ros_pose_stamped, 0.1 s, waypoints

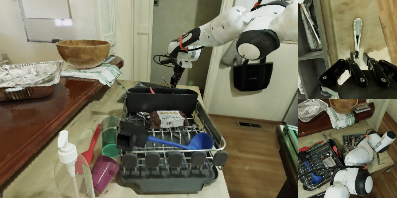R 679 -427 18, 19 -1 -98, -9 -100 -1, 30. Camera 396 604 454, 36 -82 -45, -91 -42 4
pose: {position: {x: 0.6793, y: -0.4275, z: 0.0183}, orientation: {x: -0.994, y: 0.045, z: -0.096, w: 0.002}}
gripper: {position: 0.0304}

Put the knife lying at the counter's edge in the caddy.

pose: {position: {x: 0.6751, y: -0.4264, z: 0.0150}, orientation: {x: -0.994, y: 0.038, z: -0.105, w: -0.003}}
gripper: {position: 0.0307}
